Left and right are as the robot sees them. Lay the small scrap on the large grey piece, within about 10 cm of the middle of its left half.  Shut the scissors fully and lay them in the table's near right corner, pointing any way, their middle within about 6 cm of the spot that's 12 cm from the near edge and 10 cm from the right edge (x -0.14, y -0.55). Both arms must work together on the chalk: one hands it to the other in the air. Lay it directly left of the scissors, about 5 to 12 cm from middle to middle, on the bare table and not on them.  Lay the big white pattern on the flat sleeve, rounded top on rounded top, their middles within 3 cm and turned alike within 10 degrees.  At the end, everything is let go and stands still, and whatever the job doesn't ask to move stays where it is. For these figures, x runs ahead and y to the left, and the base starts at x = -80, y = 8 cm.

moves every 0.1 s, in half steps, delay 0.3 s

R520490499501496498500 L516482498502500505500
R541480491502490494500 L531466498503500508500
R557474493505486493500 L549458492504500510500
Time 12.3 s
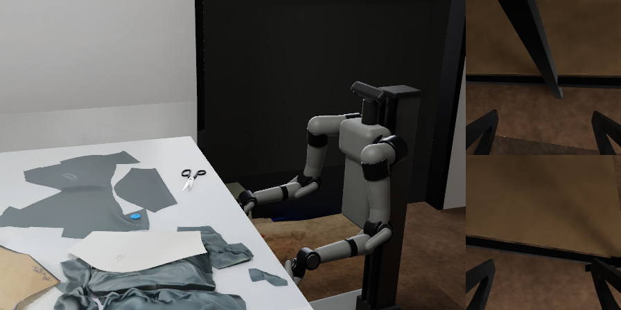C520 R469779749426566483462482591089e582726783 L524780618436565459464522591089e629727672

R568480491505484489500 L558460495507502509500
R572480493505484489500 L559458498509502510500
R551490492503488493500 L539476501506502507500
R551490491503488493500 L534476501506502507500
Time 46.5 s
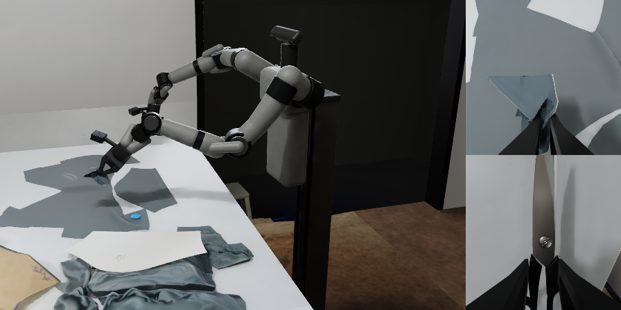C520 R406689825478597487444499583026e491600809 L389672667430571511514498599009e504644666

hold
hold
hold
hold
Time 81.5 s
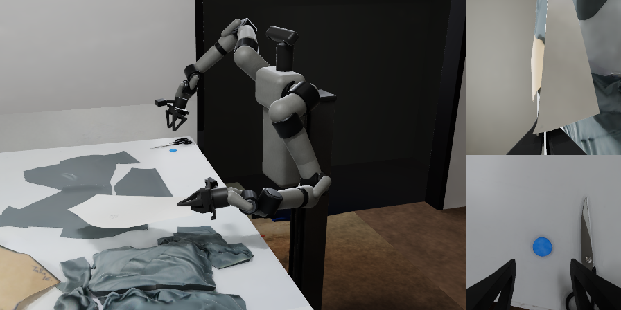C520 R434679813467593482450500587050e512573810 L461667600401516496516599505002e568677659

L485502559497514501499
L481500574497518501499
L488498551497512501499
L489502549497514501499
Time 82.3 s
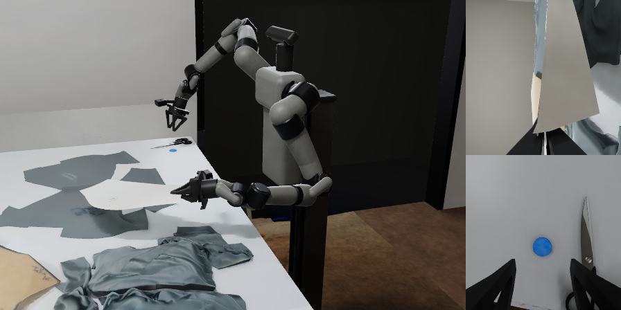C520 R434679813467593482450500587050e512573810 L453669624403517514517598501002e570678662

L485508563497518501499
L484506578499524502499
L489500548499516502499
L490504546497516501499
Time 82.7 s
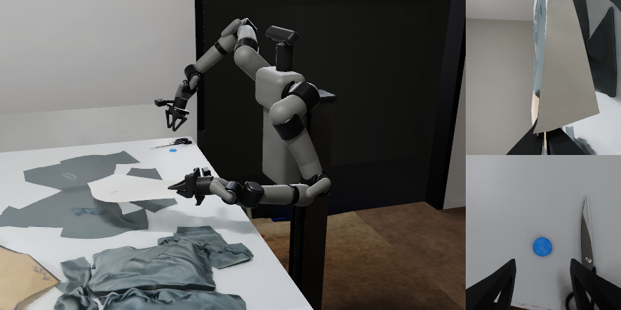C520 R434679813467593482450500587050e512573810 L450670635405517525518598499002e569678662

L489514560497520501499
L485514574497524501499
L490508546497514501499
L491506544497516501499
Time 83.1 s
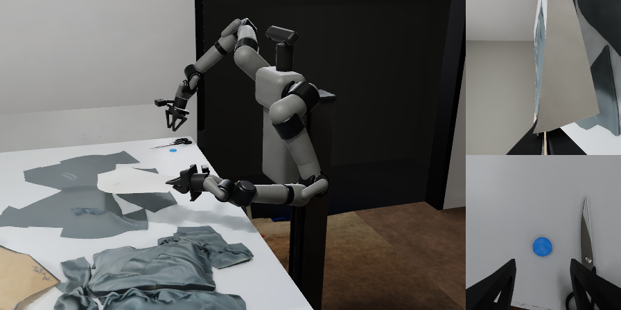C520 R434679813467593482450500587050e512573810 L447671648409517537516599496002e567678662

L491512559499522502499e486492481
L487514570499524502499
L493512545497516501499
L494510536497514501499
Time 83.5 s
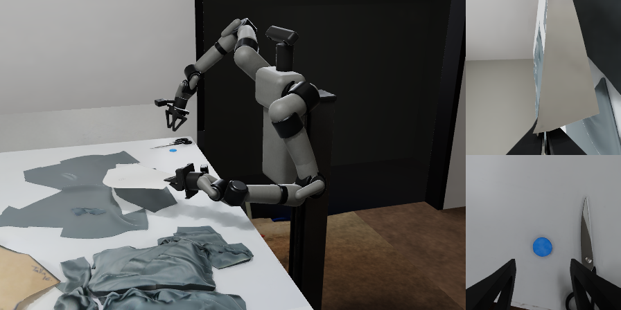C520 R434679812467593482450500587050e512573810 L445673660414517548515599493002e565678661

L494508536499514502499
L494508536500514500499
L496504526499512502499
L498504521499510502499
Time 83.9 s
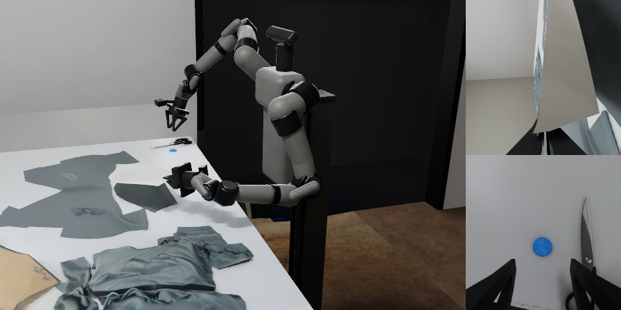C520 R434679812467593482450500587050e512573810 L443676670420518558514598489002e561677659

L498504516502506501499
L498502514502506501499
L498502514499506502499
L498502514499506502499
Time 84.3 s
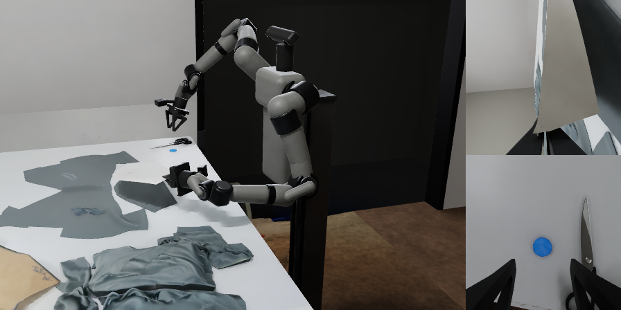C520 R434679812467593482450500587050e512573810 L442677675425518563513598488002e558677658

L498502516502506501499
L500502511
L500500504
hold
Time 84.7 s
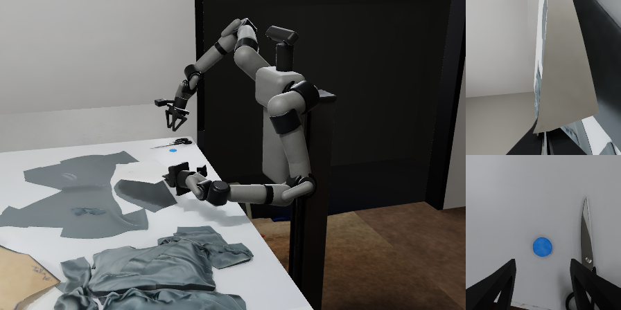C520 R434679812467593482450500587050e512573810 L441678678427518566513598487002e557677658

hold
hold
L504510501
L502522501499502502499
L502528501
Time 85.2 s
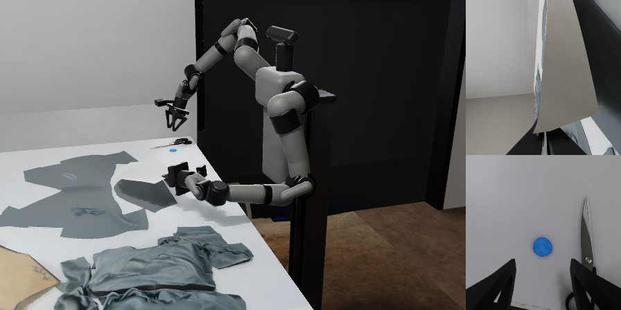C520 R434679812467593482450500587050e512573810 L441678679427518567513598488002e556677658

L502526501
L502522501500502500499
L502526501
L501516503500502500523
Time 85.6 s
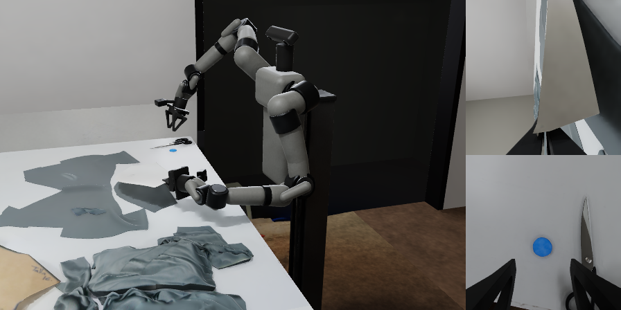C520 R434679812467593482450500587050e512573810 L441682679428518567512598487002e556677659

L499502504500500500523
L499500502499500497516
L500502500495500496500
L500510500489500489509
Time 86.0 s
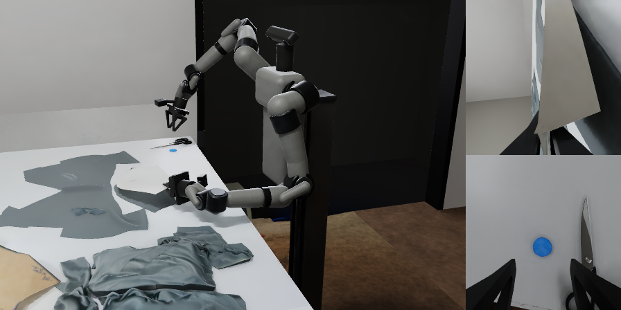C520 R434679812467593482450500587050e512573810 L441687680429518568512598487015e555677659

L500512500483500482509
L501514498481500482513
L499516497481500482509
L501516498481500482505
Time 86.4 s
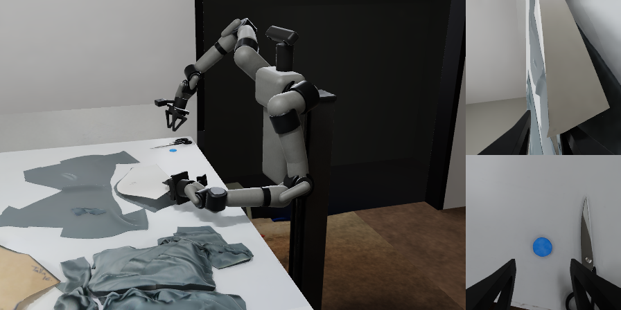C520 R434679812467593482450500587050e512573810 L441689680430525567518597482029e555677659

L501514496481500482500
L513506484489500489500
L526502474
L533502466
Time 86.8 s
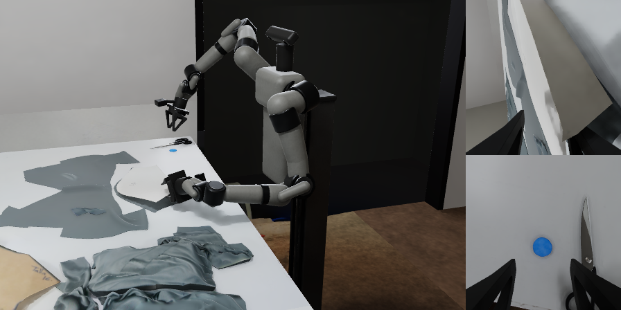C520 R434679812467593482450500587050e512573810 L441692681435542563530591470039e555676656

L538504466
L539500468e537486472
L539496466e537484472
L534476470
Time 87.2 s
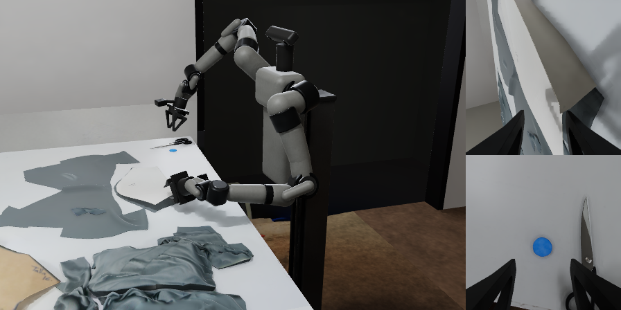C520 R434679812467593482450500587050e512573810 L445693676436546561533589467039e558674652

L524460477
L515440491
L506428491
L503452497
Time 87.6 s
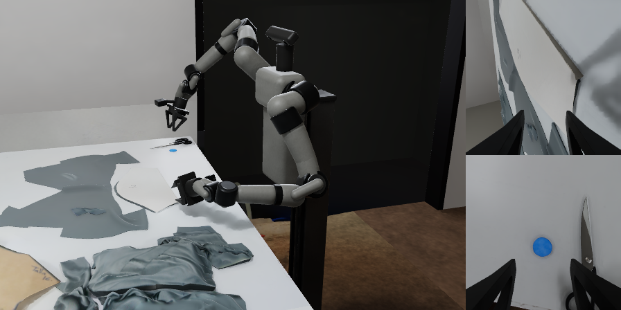C520 R434679812467593482450500587050e512573810 L452689671436545562532589468039e564672647

L500486494
L502504494
L502504494
L502504494
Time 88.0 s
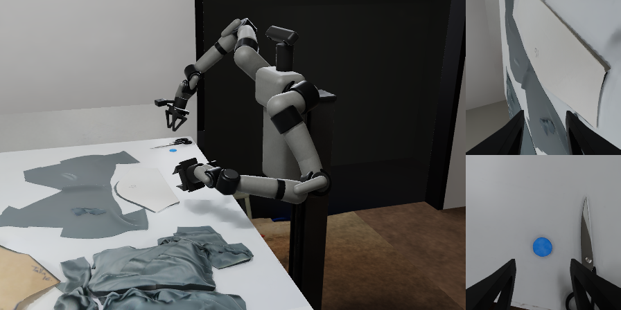C520 R434679812467593482450500587050e512573810 L453678670436545562531589467039e566669643

L502504494
L501502496
hold
hold
hold
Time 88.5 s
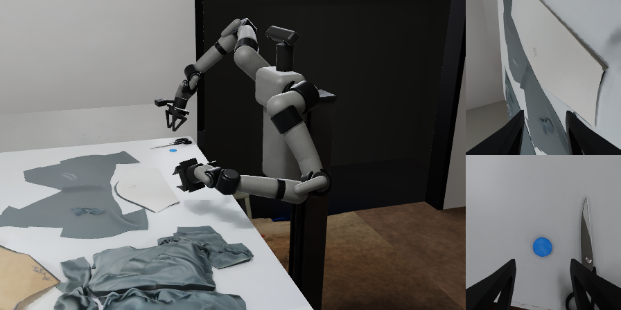C520 R434679812467593482450500587050e512573810 L453678670436546562532589467039e566669643

hold
hold
hold
hold
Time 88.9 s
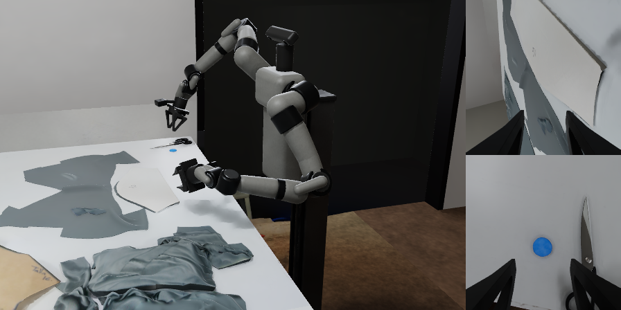C520 R434679812467593482450500587050e512573810 L453679670436546562532589467039e566669643

hold
hold
hold
hold
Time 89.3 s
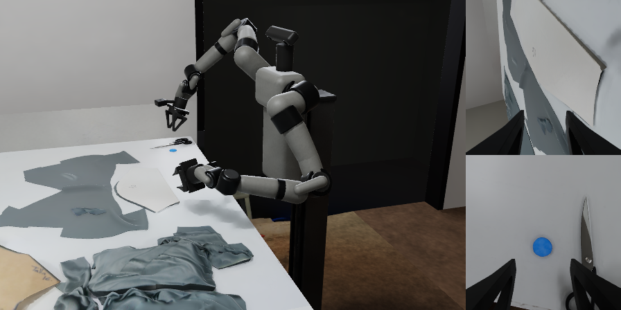C520 R434679812467593482450500587050e512573810 L453679670436546562532589467039e566669643

hold
hold
hold
hold
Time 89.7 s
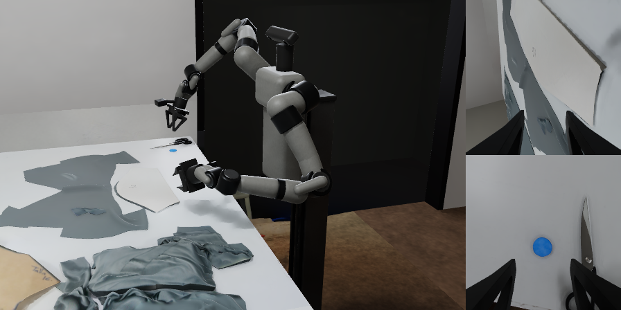C520 R434679812467593482450500587050e512573810 L453679670436546562532589467039e566669643

done
